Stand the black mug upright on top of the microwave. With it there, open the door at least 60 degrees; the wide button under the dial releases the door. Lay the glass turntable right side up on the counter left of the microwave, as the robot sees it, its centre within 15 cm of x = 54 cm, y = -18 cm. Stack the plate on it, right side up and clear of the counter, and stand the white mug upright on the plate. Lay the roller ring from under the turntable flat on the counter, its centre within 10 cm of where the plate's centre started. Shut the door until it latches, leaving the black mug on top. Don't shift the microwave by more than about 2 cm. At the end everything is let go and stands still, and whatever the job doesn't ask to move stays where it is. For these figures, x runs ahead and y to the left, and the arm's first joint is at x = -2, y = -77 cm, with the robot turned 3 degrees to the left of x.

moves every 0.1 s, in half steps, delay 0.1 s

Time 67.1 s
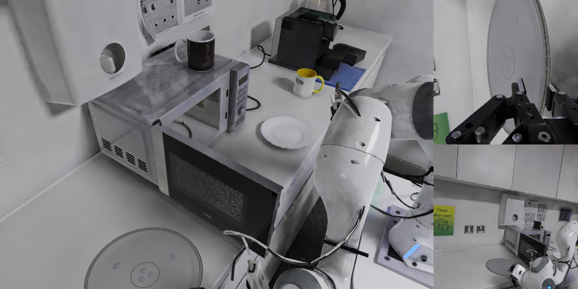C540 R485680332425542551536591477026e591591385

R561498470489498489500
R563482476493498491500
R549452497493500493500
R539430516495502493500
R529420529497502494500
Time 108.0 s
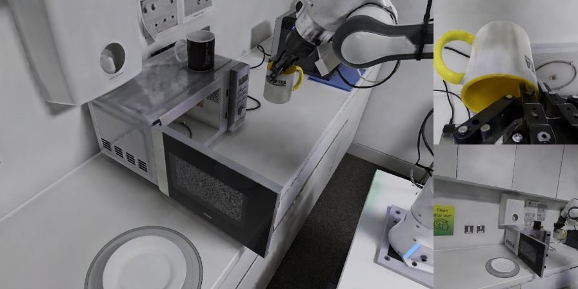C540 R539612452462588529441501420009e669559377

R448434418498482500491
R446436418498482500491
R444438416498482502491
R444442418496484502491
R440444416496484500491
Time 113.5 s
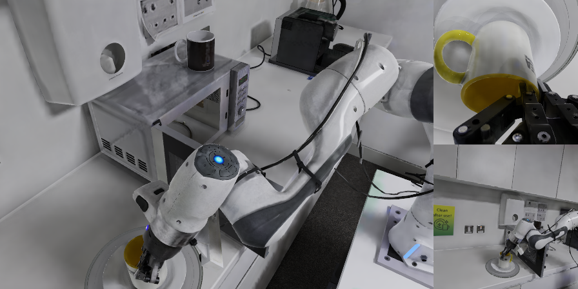C540 R465663336456590497508500400009e596583394

R477510510497502506491
R477512510497502506491
R477508510499502506491
R477504510499502506491
R479504510499502506491
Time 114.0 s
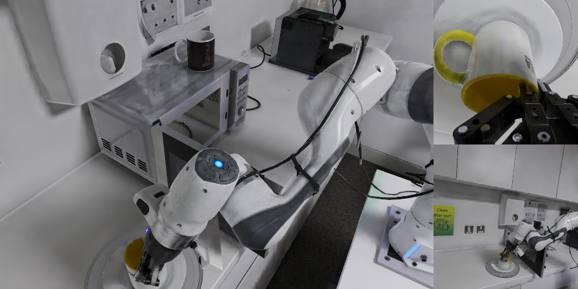C540 R465665336455589497508500400009e595584395

R479504510497502506491
R479504512
R479504512
R481504510
R487504509
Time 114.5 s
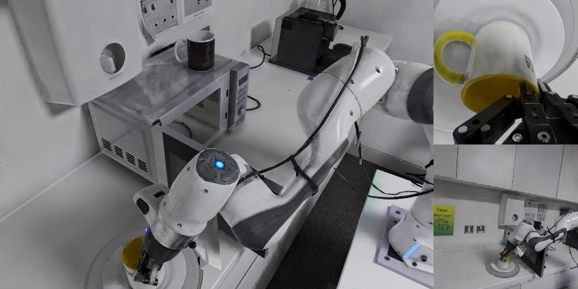C540 R463665337454589496508500400009e595584395

R489504507
R489506505
R492506503
R494504503
R494504501
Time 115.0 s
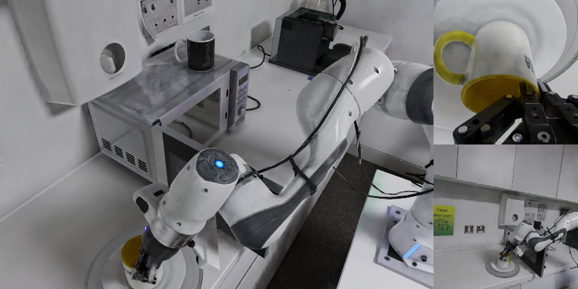C540 R462665337453588496508500400009e595584395

R496504502
R498504500
R498504500
R500504500
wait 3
R500504500500500498525
R500504500500500498525
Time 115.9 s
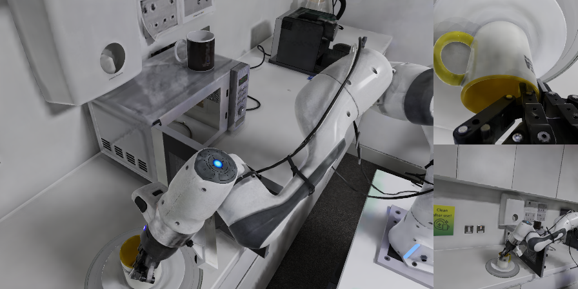C540 R462665338453588496507500400009e594585395

R500502500500500498525
R500496498502500500516
R504468496502500500507
R510448497
R518424498
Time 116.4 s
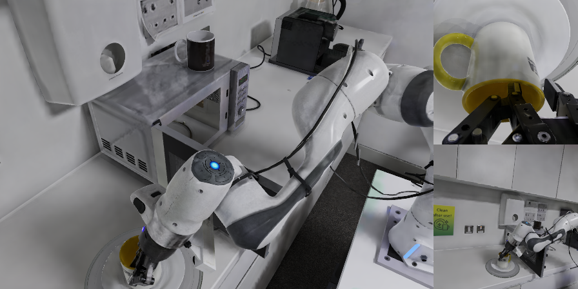C540 R461666338453588496507499400034e594585395

R530408501
R541398508502502496500
R551396515502504496500
R558400526503508494500
R565408531503512494500
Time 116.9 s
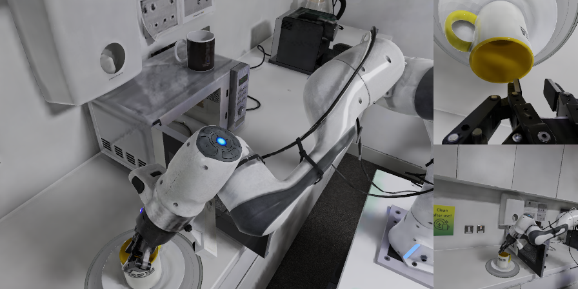C540 R461651338450587497504499400034e598581395

R573414535503514494500
R577418538503516494500
R582422540503518494500
R584424541503520494500
R586428545502522496500
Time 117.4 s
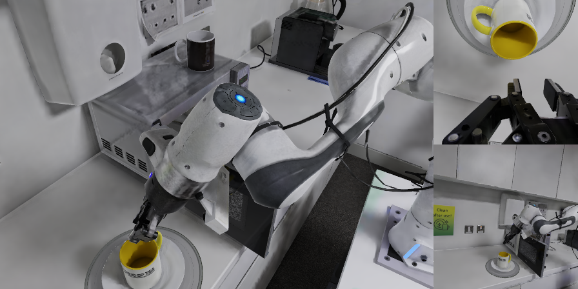C540 R466633343449586501496499400034e606573395

R588432547502522496500
R589438553502522496500
R591442557502522496500
R594450564502522498500
R594454568502524498500
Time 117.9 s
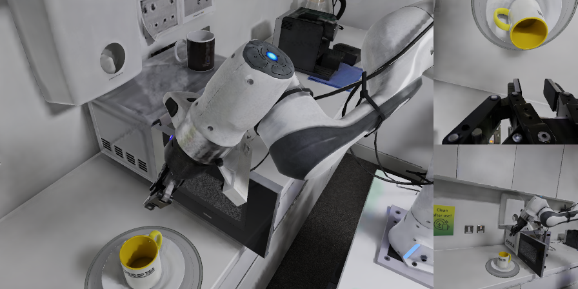C540 R474619351448585508485499401034e618566394

R597464574502524498500
R597470578504524498500
R596478582504524500500
R596484586504524500500
R596492588504524502500
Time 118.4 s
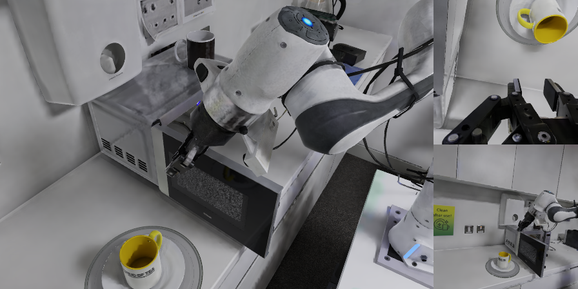C540 R484610364448584515473500404034e631560392

R594496590504522502500
R592502590504522504500
R588506587503520506500
R584510587503520508500
R582512587501518508500
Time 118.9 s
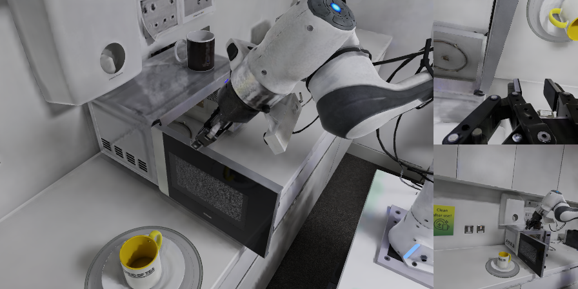C540 R495607379448582524461502408034e645557389

R582514585501518508500
R582512585501518508500
R580514584501518508500
R580514584501518510500
R576518586501520510500
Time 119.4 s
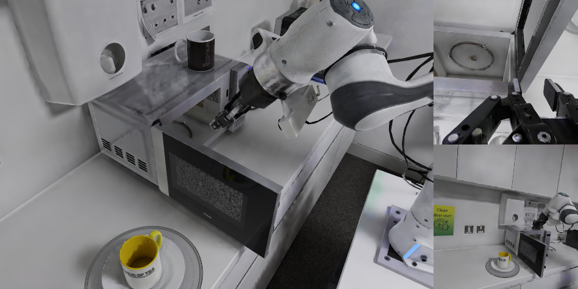C540 R504607396448579531451502413034e657556386

R572522586503520510500e573510477
R564530587503520510500
R556536588505520511500
R542546587507522511500
R532552586509522511500
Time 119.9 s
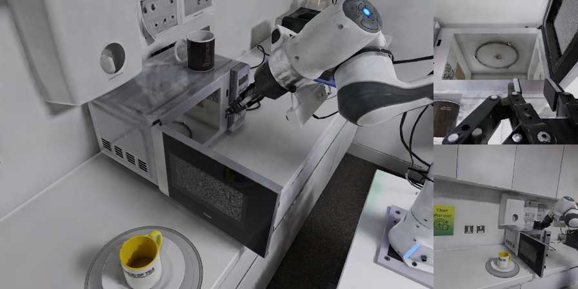C540 R512610413448576539440501420034e664557384

R518560580511522511500
R509566575511522511500
R495574566511520511500
R484580559509518511500
R473584552507516509500
